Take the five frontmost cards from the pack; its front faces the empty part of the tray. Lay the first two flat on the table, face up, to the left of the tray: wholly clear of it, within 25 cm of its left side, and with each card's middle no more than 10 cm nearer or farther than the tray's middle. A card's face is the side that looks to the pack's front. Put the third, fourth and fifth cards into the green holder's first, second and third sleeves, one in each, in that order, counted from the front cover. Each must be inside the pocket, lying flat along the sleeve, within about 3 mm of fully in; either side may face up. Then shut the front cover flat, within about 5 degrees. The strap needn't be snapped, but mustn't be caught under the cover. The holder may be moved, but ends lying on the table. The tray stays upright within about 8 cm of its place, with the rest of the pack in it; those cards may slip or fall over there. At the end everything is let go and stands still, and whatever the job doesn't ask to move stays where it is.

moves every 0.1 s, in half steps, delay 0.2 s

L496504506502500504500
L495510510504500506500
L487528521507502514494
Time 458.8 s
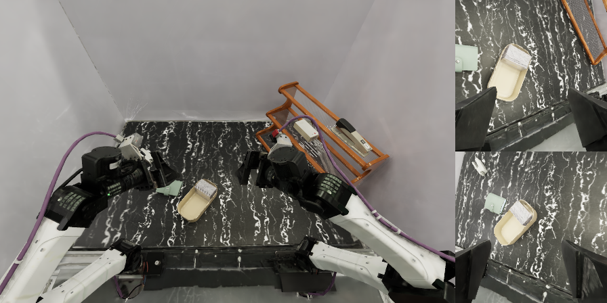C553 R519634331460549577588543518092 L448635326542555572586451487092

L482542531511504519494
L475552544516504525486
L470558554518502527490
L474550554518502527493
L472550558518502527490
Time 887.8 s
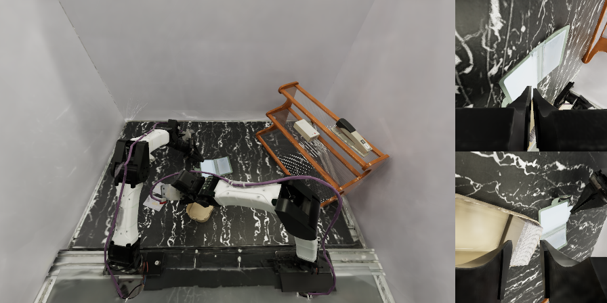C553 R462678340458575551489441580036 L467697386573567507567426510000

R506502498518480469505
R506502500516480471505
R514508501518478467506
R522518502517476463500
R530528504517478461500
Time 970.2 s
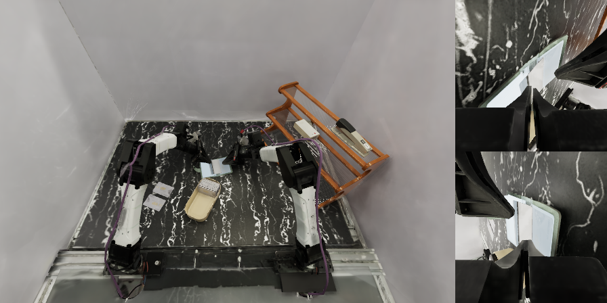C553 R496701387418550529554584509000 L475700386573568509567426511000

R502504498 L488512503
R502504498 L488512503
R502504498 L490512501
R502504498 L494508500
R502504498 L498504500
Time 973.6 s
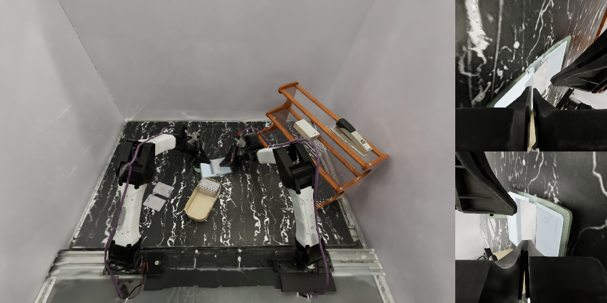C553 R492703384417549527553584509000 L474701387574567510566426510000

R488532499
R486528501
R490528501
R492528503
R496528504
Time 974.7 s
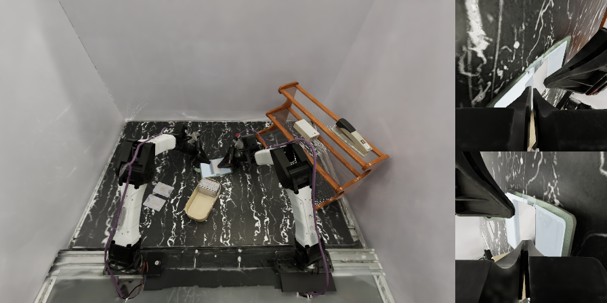C553 R489705384417549527553585508000 L474701387574567510566426510000

R502516496
R504516496
R504516494
R504516494
R504516494
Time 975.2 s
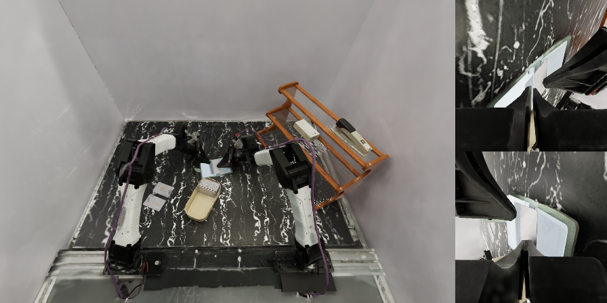C553 R489705385417548528552585509000 L474701387574567510566426510000

R504516494
R504514494
R504514496
R506504496 L502500498
R506494498496500496500 L502500496
R510484499498498496500 L504492494498500500500
R512474499500496496500 L504484494496500502500
R512472499510486493514 L505474492
R512468499519476489508 L508466493
R514464499529466486514 L498464496500502500500
R518470501535464484506 L490462499
R516466501537462485514 L482460497
R518468503539462487509 L472460500
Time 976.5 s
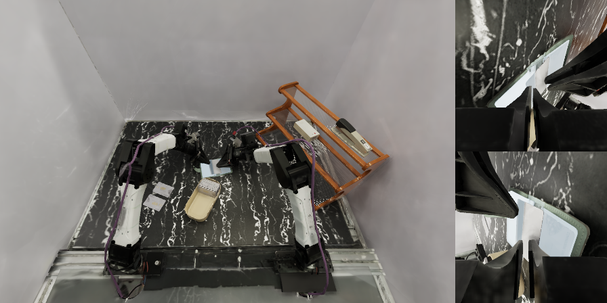C553 R488703385416549523553582521010 L474701386572568509567427512000

R514466503539460487515 L470460502506500496500
R512468503541458489510 L470462504508500495500
R508466505541458491515 L482468505508500495500
R509470507542460493509 L494472504508500493500
R507468512540464495513 L504478502507502491500
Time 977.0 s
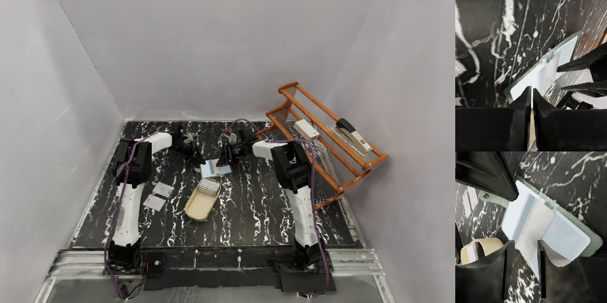C553 R488700385416552514552570549030 L468702386571570508569429513000

R507470516538466497508 L506484500505502492500
R505470518532474500509 L506486500505502492500
R505472520526480502500 L504488500505502492500
R507472516524480502507 L504492500506502494500
R507474516526478500505 L504494498506502494500
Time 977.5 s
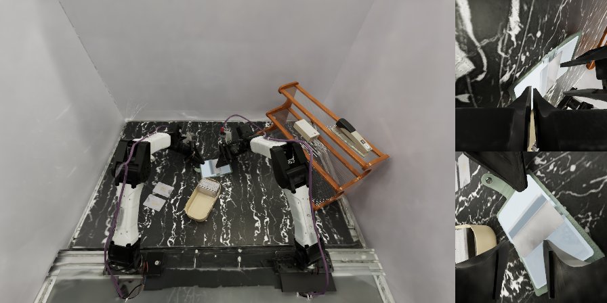C553 R487698384416553505541557571047 L467702386571570509569428513000

R505474514532472500511 L504498498504502496500
R505476514538466499508 L504500498
R503476512540462501513 L506502498
R503478512542460501509 L504504496
R499478512544460503514 L504504496
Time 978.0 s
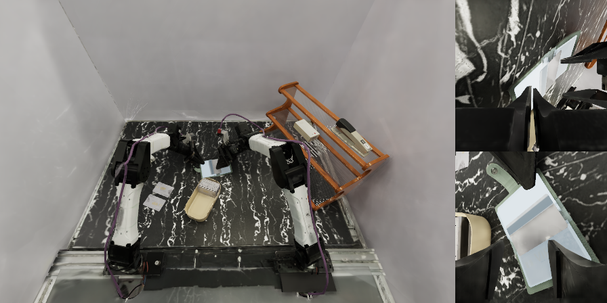C553 R486697384416554499529546584059 L467702386572568509567427512000

R497480518546460505509 L504504496
R494480523549458509514 L504504496
R490480527551458510509 L504504496
R488480531553458512515 L504504496
R488480525547462511509 L504504496
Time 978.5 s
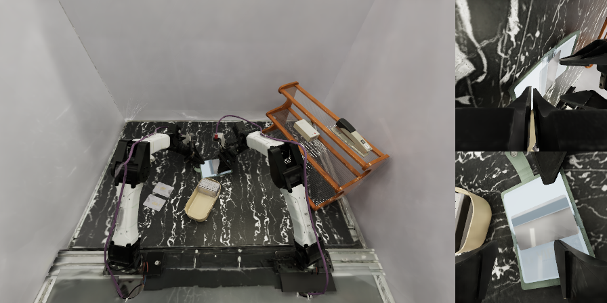C553 R485697382418556489507530595079 L467702386573567510566426511000

R489478517537466509510 L504504496
R487478511531470512505 L504504496
R484480505525476512500 L502504496
R482482503521480513500 L502504496
R484480501513484511500 L502504496
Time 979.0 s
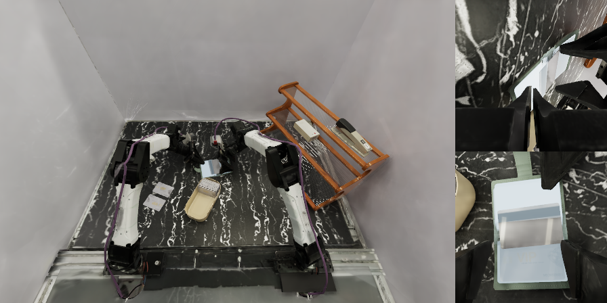C553 R484698384420558485489510599091 L467702386574567510566426511000

R486478501507490510500 L502504496
R490474503503494510500 L502504496
R490474503501496510500 L502504496
R490472503499498510500 L504504496
R490472503499498510500 L504504496
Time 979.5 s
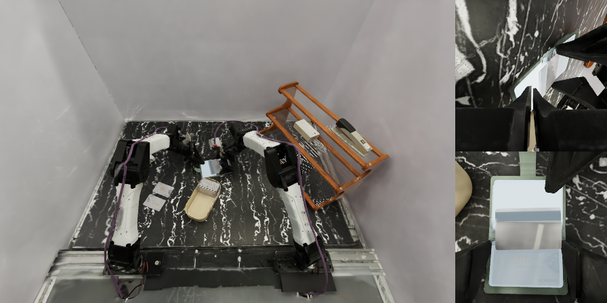C553 R483699383420558484482502598092 L467702386574567510566426511000

R490472503499498510500 L504504496
R490474503499498510500 L502504496
R490474503501500508500 L502504496
R494474502501500508500 L502504498
R494474502502500506500 L502504498
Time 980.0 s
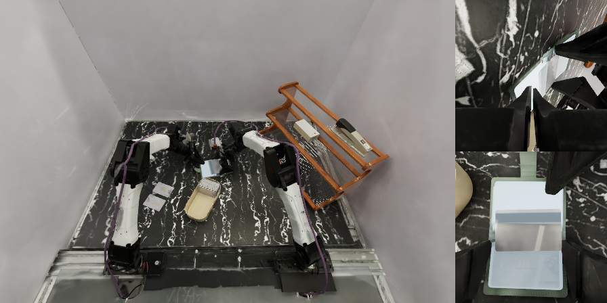C553 R482699383420557482481503598092 L467702386574567510566426511000

R494474504502500506500 L502504496
R496476504 L502504496
R498478506 L502504496
R498480506 L502504498
R501480508 L500504498
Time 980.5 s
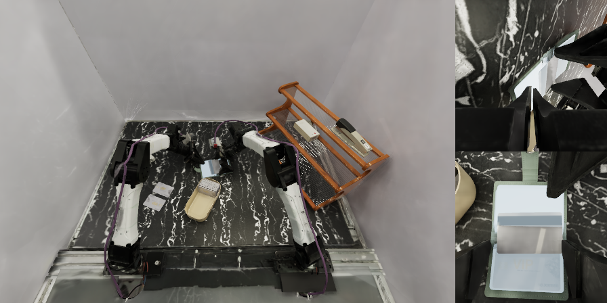C553 R482698383419555481480504598092 L467702386574567510566426511000

R500482506 L500504498
R498482506 L498504498
R500484506 L500504498
R500486506 L498504498
R500492504 L500504498
L498504498
L498504498
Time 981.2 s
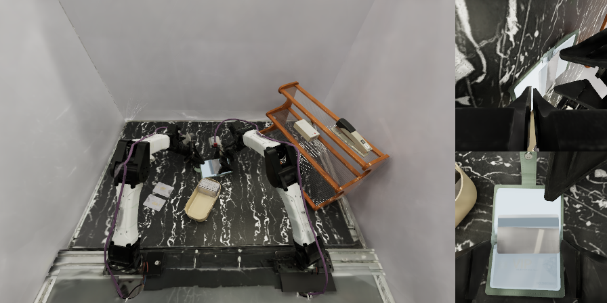C553 R481696383418555482480502598092 L467702386574567510566426511000

R502504502 L498504498
R502504502 L498504498
R502504500 L500504498
R500504500 L500504498
R500504500
R500504500
R502504500
R502504500 L498504498
R500508502 L498504498
R500512500
R498516502
R498522502
R498526502
R500530500
R502534498
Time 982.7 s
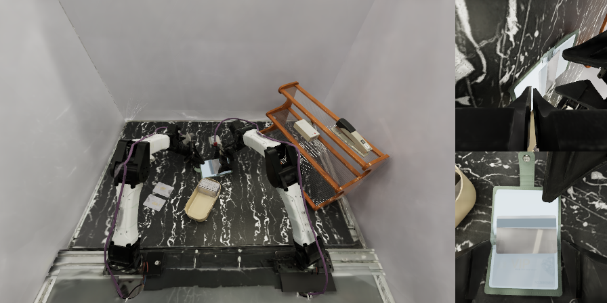C553 R481695384418554483480501598092 L467702386574567510566426511000

R502538496
R504538494
R503538492494500496500
R505538490494500496500
R505540490494500496500
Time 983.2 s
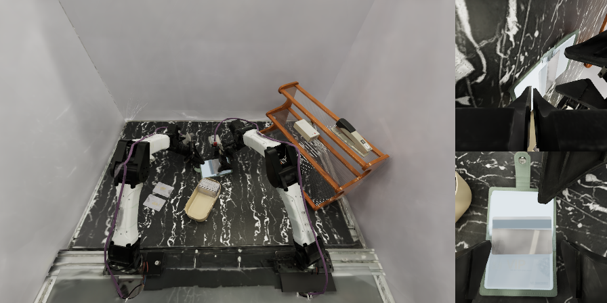C553 R480695385417554484480499598092 L467702386574567510566426511000

R505538490494500496500
R505536490494500496500
R504528494494500496500
R502524496
R502522496
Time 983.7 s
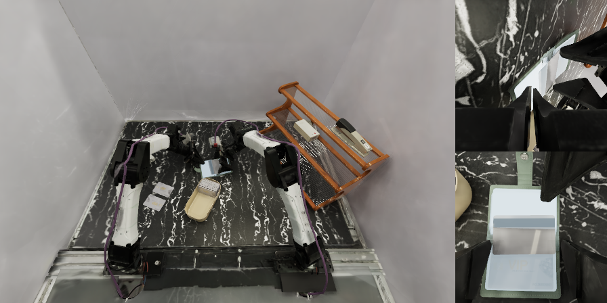C553 R481697384418554484480500598092 L467702386574567510566426511000

R502514498
R502514498
R502514498
R502512498
R502510498
R502508500
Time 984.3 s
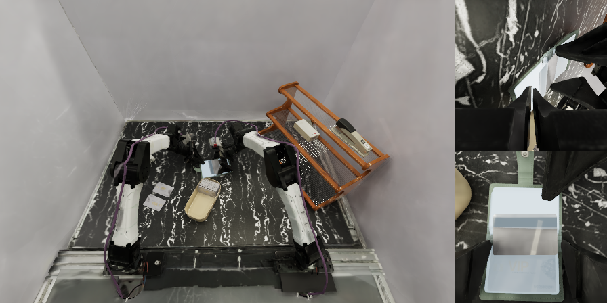C553 R481698384417554483480502598092 L467702386574567510566426510000

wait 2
R502502498
hold
R502502498502502498495
R502502496502504498495
R502502496502504498495
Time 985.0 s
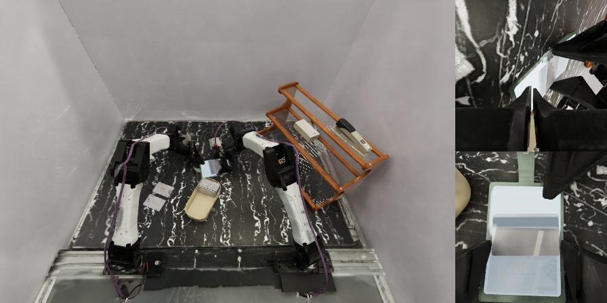C553 R481699384417554482480502598092 L467702386574567510566426510000

R502502496502504498494
R502500498502504498494
R502500498502504498495
R502500498502502498494
R502500500502502498495
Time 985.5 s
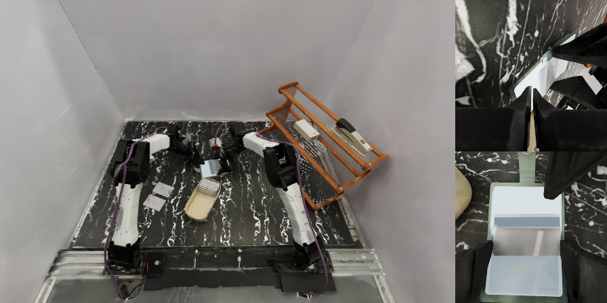C553 R481699383417553483481502598086 L467702386574567510566426510000

R500500500502502498495
R500500500502502498507
hold
hold
hold
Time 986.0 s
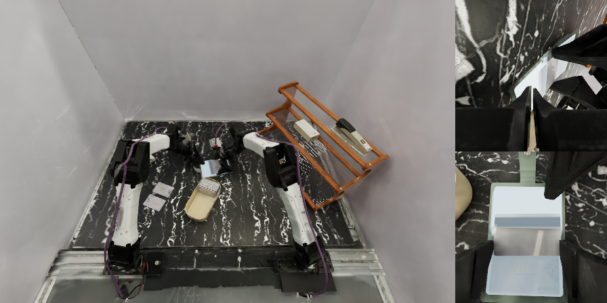C553 R481699383417553483481502598085 L467702386574567510566426510000

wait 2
R504500500
R506498500502504498500
R506498500
R508496499
R508496497
R508494497
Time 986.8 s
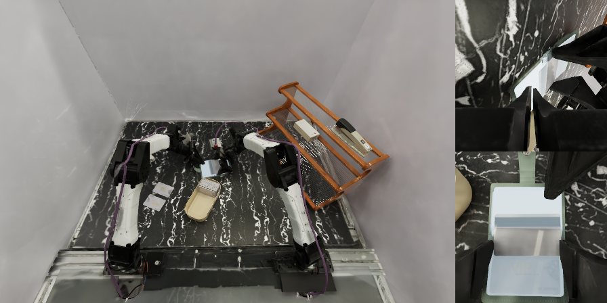C553 R481699383417553484482502598085 L467702386574567510566426510000

R508496497
R508494497
R508494497
R508494497
R508496497
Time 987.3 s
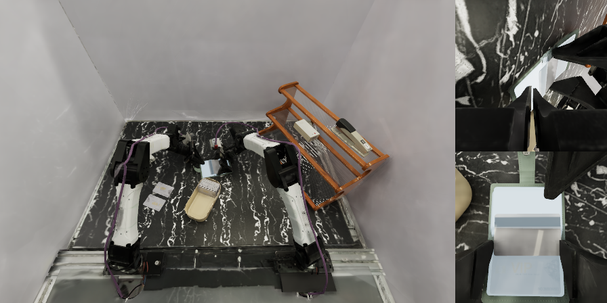C553 R481699383417553484482502598085 L467702386574567510566426510000

R508496497
R506496498
R506496498
R506496498
R506496500
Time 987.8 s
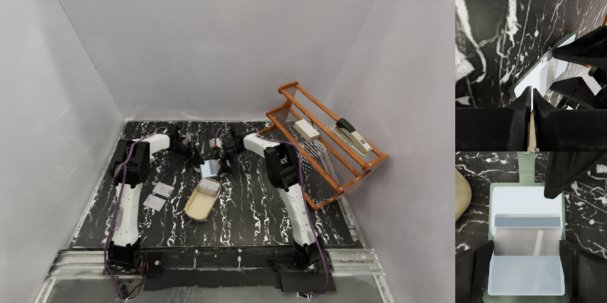C553 R481699383417554485483501599085 L467702386574567510566426510000

R504494500
R502494500
R500496498
R500496498
R498496498
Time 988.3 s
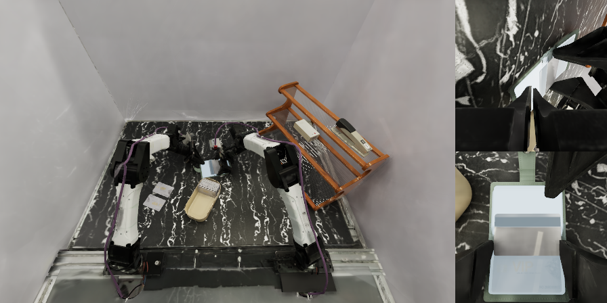C553 R481699383417554485483501599085 L467702386574567510566426510000

R498496498
R498496498
R498496500
R498496500
R498496500
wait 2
R498494500
R496494500
R494492498
R490492499
R488492499
R486492499
R482492499
R478492500
R478492500
R480492499
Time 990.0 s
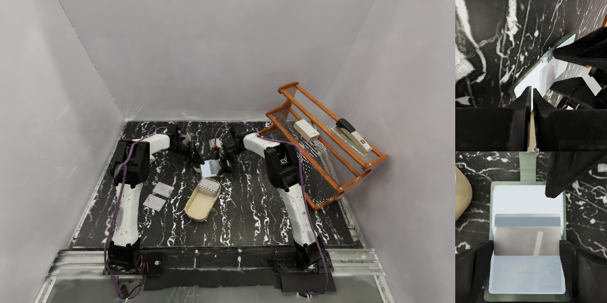C553 R481699383418555485483501598085 L467702386574567510566426510000

R480492499
R480492499
R480492499
R480492499
R480492499
R482492497
R482492497
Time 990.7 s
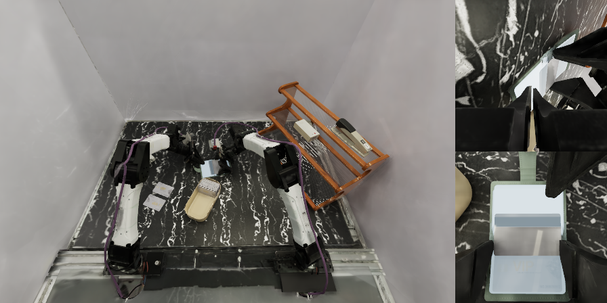C553 R481699383418556485483501599085 L467702386574567510566426510000

R484492499
R486492499
R486492499
R488492501500500506500
R494492504500500506500
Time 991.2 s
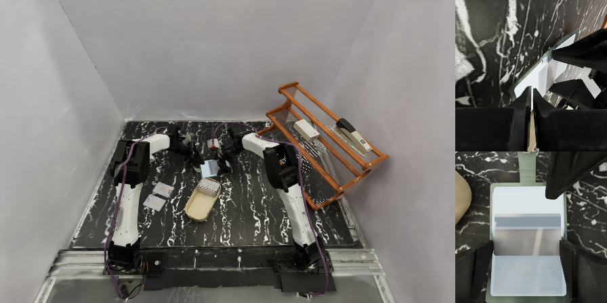C553 R480699382419557485484502599085 L467702386574567510566426510000

R500492504498500506500
R500492504500500506500
R500492504500500506500
R500492504500500506500
R500494504500500506500
R500494504
R500494504
R500494504
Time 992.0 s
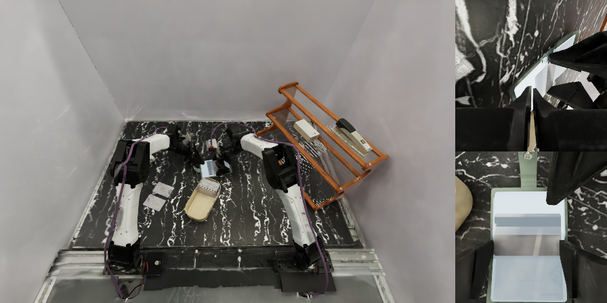C553 R479699382419557485484502599085 L467702386574567510566426510000

R500494502
R500496500
R500496500
hold
R502496502
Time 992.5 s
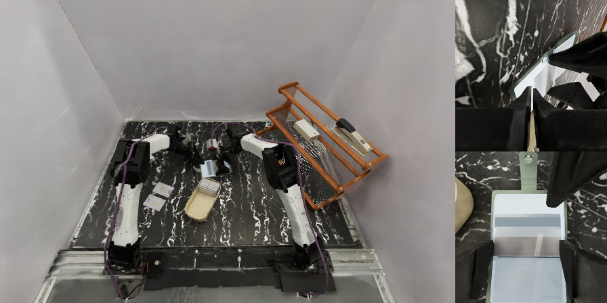C553 R478699382418555485483502599085 L467702386574567510566426510000

hold
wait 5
R500498502500500500514
R500498502500500500508
R502498502502500498506
R506504506504502494500
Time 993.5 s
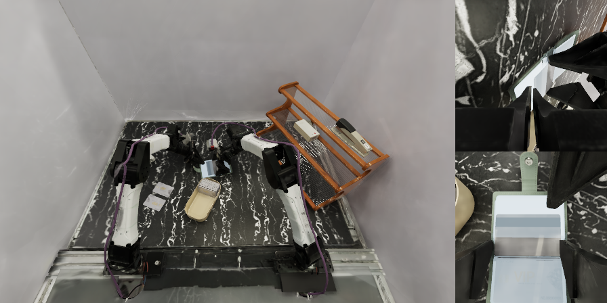C553 R478698381417553484483503598089 L467702386574567510566426510000

R507506508503502492500
R507506508503502492500
R513506509503502492500
R519510507501502492500
R524512504501502492500
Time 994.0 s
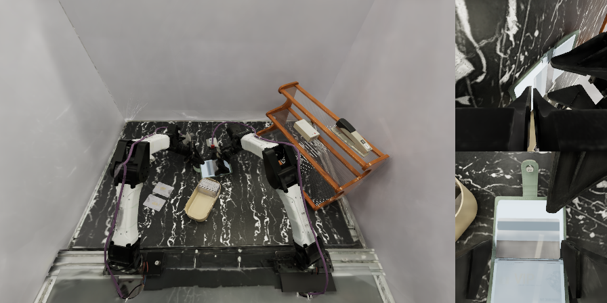C553 R477697382416552484482502598092 L467702386574567510566426510000

R529510508502502494500
R527508508
R529508508
R526506506
R524506504
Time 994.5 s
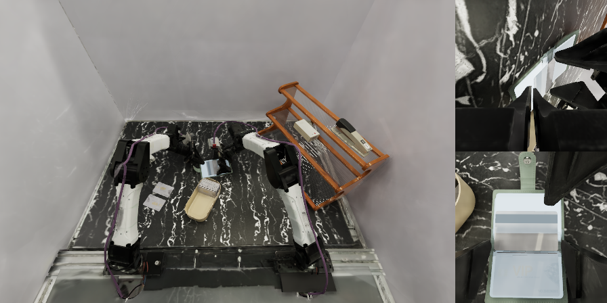C553 R480697383417553484483502598092 L467702386574567510566426510000

R522504502500500496478
R518504503500500496478
R514502501500500498467
R510502501502500498481
R508504499502500498487
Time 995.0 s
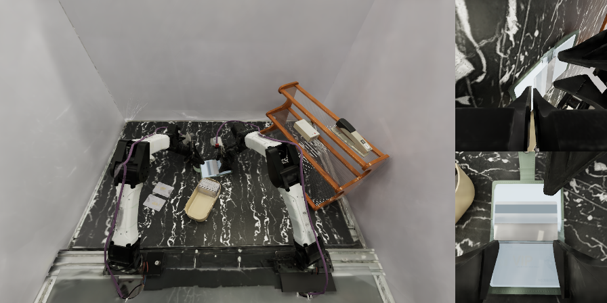C553 R483697383417554485483502599065 L467702386574567510566426510000

R508504499
R508504499
R508504499
R508504497
R506504498
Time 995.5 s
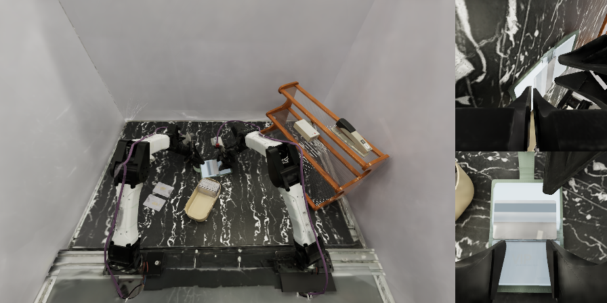C553 R483697384417554485483501599052 L467702386574567510566426510000

R504504496
R504506496
R502508496
R502506496
hold
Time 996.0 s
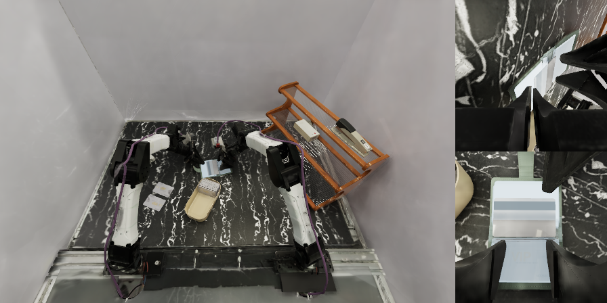C553 R484697384417554485483501599052 L467702386574567510566426510000

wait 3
R498504498
R496506498
R494508498
R492508501
R488508501
R488508501
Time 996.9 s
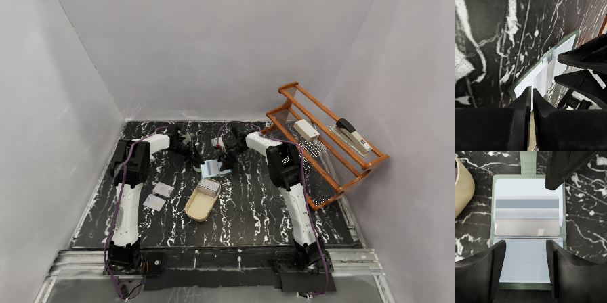C553 R484698383418555485483502599052 L467702386574567510566426510000

R488508501
R490508503
R492506503
R492506503
R492506503
R492506503
R492506501
R494506498
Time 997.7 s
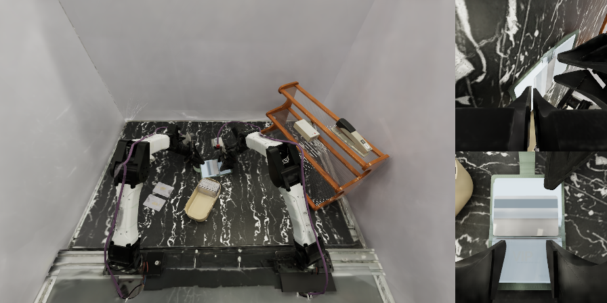C553 R484698384418555486484501599052 L467702386574567510566426510000

R496506496
R496506496
R498506496
R500506498
R500506500
